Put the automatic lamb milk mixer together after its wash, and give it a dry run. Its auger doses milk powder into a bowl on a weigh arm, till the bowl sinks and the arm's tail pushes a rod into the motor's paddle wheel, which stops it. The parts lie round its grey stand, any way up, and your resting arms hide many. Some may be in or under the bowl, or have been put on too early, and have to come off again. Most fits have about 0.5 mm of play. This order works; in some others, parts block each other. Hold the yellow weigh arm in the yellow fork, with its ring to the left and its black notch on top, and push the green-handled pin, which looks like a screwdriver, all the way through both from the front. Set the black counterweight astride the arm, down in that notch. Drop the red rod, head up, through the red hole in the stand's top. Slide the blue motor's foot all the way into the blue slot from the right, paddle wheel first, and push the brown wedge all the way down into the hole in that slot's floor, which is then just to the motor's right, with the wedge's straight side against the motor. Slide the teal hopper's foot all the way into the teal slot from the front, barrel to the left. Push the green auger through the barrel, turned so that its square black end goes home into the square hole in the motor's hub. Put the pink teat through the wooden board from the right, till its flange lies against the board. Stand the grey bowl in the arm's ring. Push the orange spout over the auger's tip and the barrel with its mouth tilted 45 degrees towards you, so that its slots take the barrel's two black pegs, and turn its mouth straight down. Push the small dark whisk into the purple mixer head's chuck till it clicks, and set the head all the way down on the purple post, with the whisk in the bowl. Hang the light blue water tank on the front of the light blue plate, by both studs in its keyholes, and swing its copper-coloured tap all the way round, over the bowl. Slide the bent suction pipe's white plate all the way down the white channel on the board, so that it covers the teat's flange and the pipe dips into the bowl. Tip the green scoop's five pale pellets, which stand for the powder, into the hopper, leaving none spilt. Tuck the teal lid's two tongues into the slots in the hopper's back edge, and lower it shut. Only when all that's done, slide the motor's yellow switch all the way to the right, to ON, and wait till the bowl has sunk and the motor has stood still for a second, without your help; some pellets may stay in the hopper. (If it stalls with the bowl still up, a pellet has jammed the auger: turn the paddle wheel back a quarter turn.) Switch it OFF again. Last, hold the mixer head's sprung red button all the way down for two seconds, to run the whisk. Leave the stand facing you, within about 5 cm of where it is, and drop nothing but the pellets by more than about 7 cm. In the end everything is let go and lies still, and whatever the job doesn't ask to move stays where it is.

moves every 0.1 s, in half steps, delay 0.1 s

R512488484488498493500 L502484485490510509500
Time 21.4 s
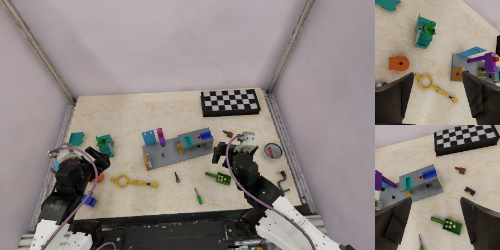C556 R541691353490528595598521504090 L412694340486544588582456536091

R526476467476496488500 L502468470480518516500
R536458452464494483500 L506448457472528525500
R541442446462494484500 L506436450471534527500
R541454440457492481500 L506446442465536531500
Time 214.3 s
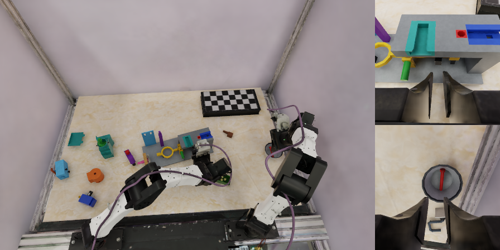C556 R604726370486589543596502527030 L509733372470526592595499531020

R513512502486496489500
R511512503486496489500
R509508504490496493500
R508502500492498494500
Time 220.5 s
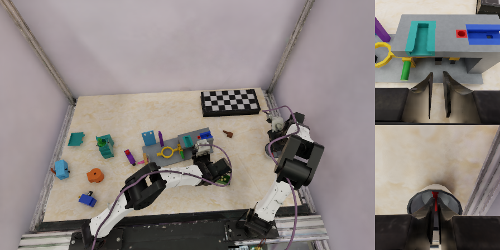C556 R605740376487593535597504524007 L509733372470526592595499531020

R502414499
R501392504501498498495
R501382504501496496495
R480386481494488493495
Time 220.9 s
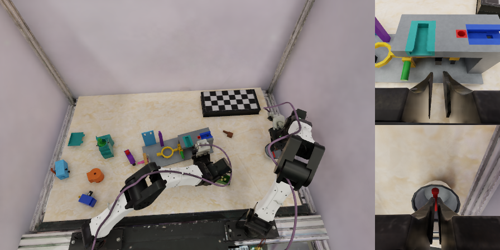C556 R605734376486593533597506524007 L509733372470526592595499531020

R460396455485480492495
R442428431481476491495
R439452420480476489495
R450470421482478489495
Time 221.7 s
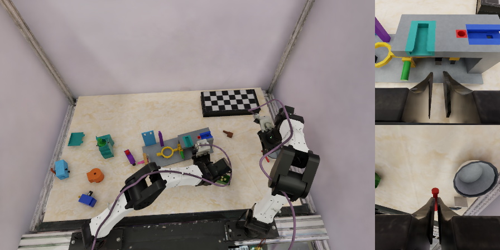C556 R588724361483597516591509540007 L509733372470526592595499531020

R469528444491484484495
R476530455493484483495
R487520470495488485495
R498516486500490485495
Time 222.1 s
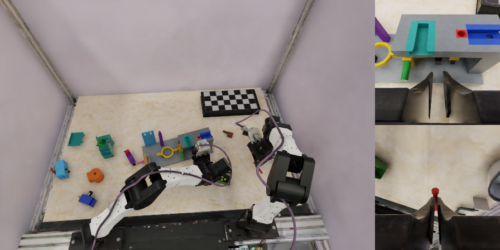C556 R580731351484599506587511548007 L509733372470526592595499531020

R505516496500492487495
R507518494500492487495
R507516494499492488495
R507516494499494488495
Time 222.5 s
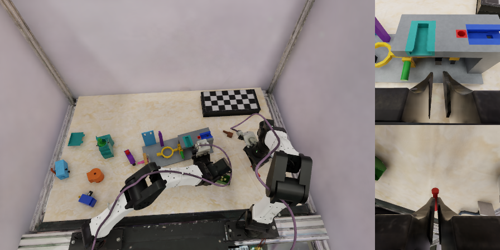C556 R578735349486599504585510551007 L509733372470526592595499531020

R508514493497494488495
R508516493497494488495
R508516493495494491495
R508518491493494492495
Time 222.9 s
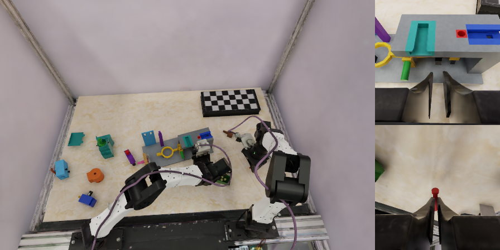C556 R577737349488599504584508553007 L509733372470526592595499531020

R510514493493496492495
R511508495495496491495
R511502495497496490495
R511500495498496492495
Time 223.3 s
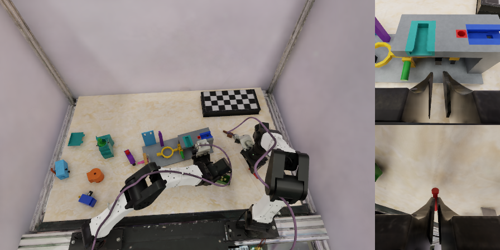C556 R577739349488599502584509554007 L509733372470526592595499531020

R511498495498496492495
R513498494498498492495
R511498495498498492495
R507498496
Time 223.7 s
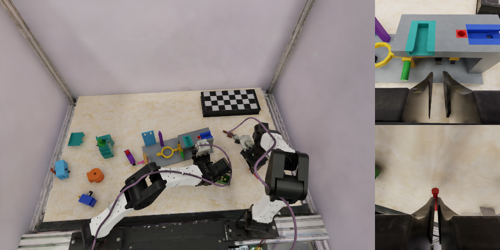C556 R578739349490600502584507554007 L509733372470526592595499531020

R505498496
R501498496
R499498496
R499498496
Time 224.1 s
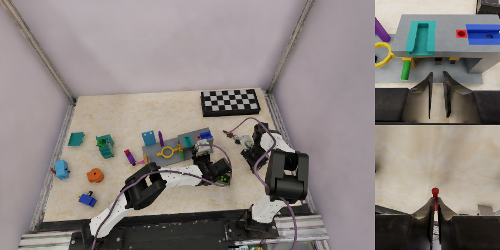C556 R579739348493600502583505555007 L509733372470526592595499531020

hold
R499504498
R499510498
R502512499
R502516499
R504518505503500503495
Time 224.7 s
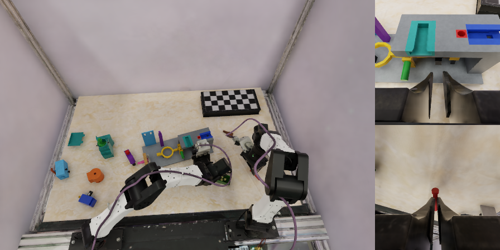C556 R579740347492600500583506555007 L509733372470526592595499531020

R502518506
R502518508
R500520508
R500520508
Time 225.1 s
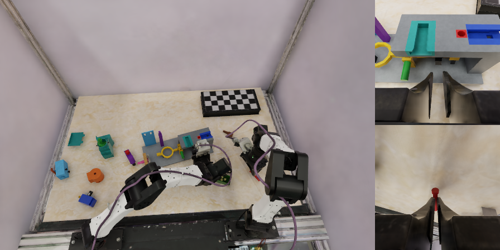C556 R579742347492600500582506556007 L509733372470526592595499531020

R500522508
R500520508
R498520509
R500516508
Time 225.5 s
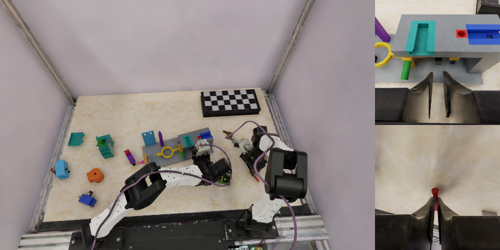C556 R579744347492600500582506557007 L509733372470526592595499531020

R500512508
R500508508
R500508508
R500508506
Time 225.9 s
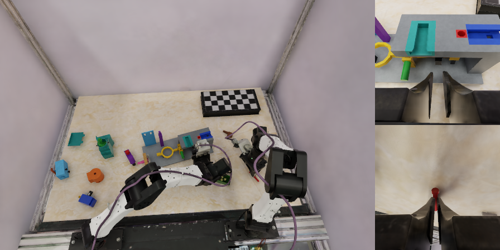C556 R579744347493600501582506557007 L509733372470526592595499531020

R500506506
R499506504
R499506504
R500500500500500500494
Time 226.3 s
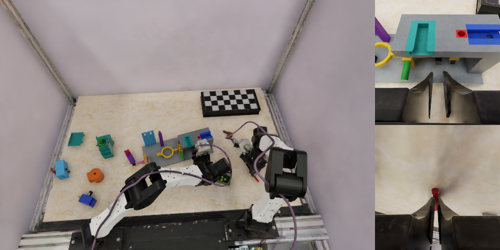C556 R579745347492600501582506556007 L509733372470526592595499531020

hold
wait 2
R500500500500500500526
R502500499500500500526
R501498498500500500523
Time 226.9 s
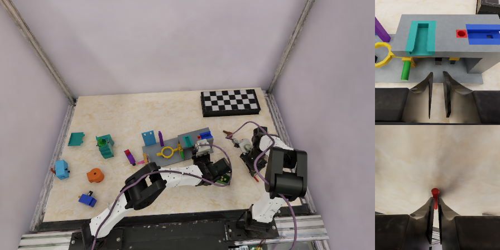C556 R579745347492600501583506556019 L509733372470526592595499531020

R501498496
R501490496
R501484496
R503474497
R503464497
R504448501
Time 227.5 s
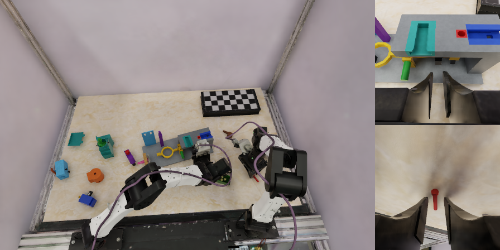C556 R579745347491600500582507556031 L509733372470526592595499531020

R506430505
R505436511
R505450511
R504468505
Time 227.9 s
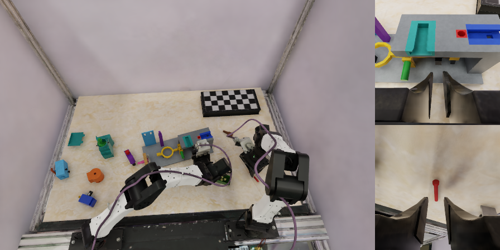C556 R579740347491600500583507556031 L509733372470526592595499531020

R503476503
R502476508
R503478510
R503484510
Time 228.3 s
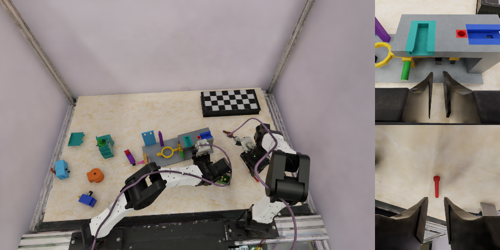C556 R579738346491600500583507556031 L509733372470526592595499531020

R502492506
hold
hold
hold
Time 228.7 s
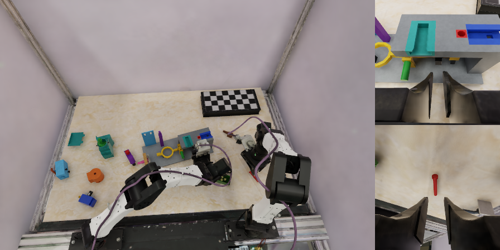C556 R580736347492600501583506556031 L509733372470526592595499531020

hold
R492496509493500492508
R486490517488498487508
R483488520483498484506
R482496511480500483500
R489502497478504481500
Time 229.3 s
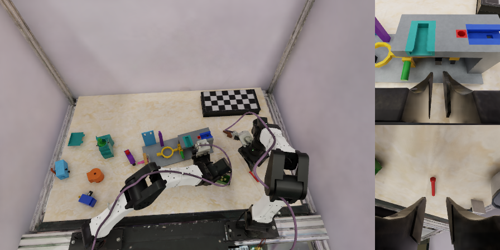C556 R578733352495600500581504558039 L509733372470526592595499531020

R496504487481506485500
R495506491480504481500
R496508495477504478500
R493510498473502472500
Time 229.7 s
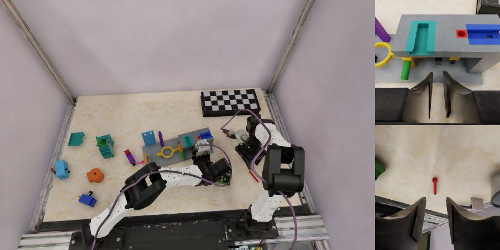C556 R576733353500600494582504558039 L509733372470526592595499531020

R495510497474502474500
R500508487479504479500
R506504484487504485500
R508502483490504488500
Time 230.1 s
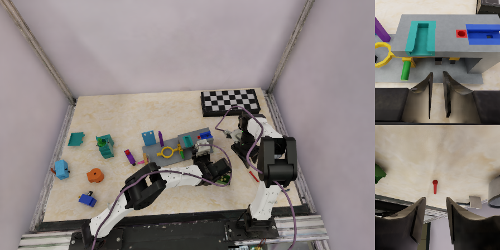C556 R574733354508599486581502558039 L509733372470526592595499531020

R504504486493502490500
R505504488493502492500
R503504489493502492500
R502506491494502493500
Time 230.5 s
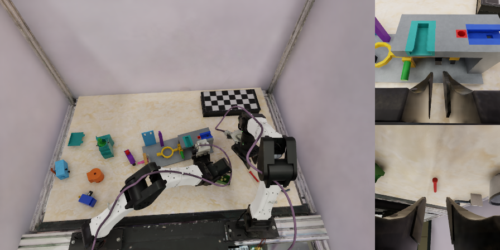C556 R575733354510598484582501557039 L509733372470526592595499531020

R502506491494500495500
R500506494
R501502498
hold
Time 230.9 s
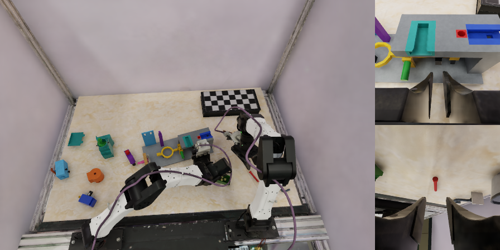C556 R575733353512598482582500557039 L509733372470526592595499531020

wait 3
R501520498
R503534495
R505538494501502502500
R505542494
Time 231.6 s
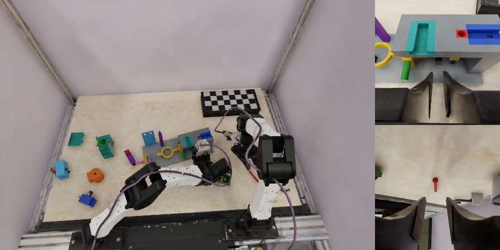C556 R575735352512597481582501557039 L509733372470526592595499531020

R506540498
R504536501
R504534499
R504530499
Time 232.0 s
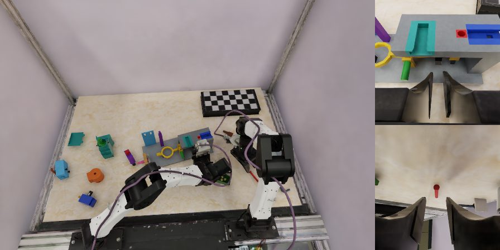C556 R575739351512597481582501557039 L509733372470526592595499531020

R505530496
R505526496
R505526496
R506526498
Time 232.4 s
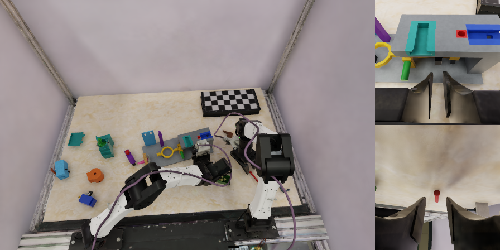C556 R575742351512597481582501557039 L509733372470526592595499531020

R506522498
R507518496
R505512496
R507510496
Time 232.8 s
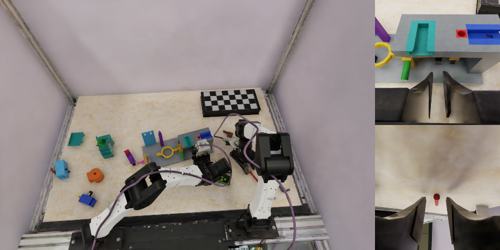C556 R575744351512598482582500557039 L509733372470526592595499531020

R505510496
R505510496
R505508496
R502504499
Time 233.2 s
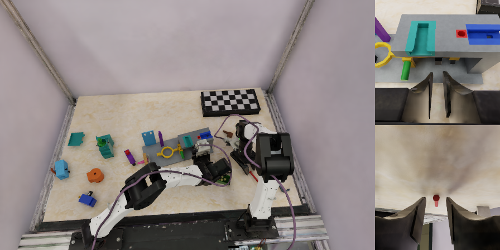C556 R576745351512598482583500556039 L509733372470526592595499531020

R500502500
hold
hold
hold
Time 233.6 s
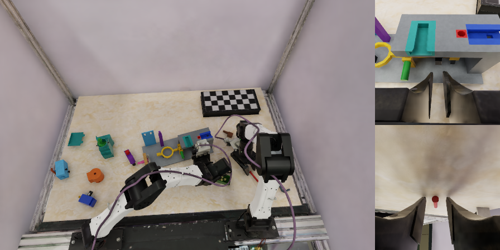C556 R576745351512598482583500556039 L509733372470526592595499531020

hold
hold
R500498500500500500461
R500498500500500500461
R500498500500500500475
